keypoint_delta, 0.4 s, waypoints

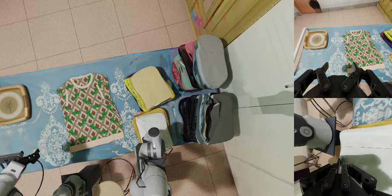R 90 1343 -259, 12 89 -44, -23 46 86, 9. L -686 1029 -211, -9 88 47, 99 3 13, 88. Camera 1437, 0 100 10, 100 0 0

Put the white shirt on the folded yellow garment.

R502506496497504507501496493
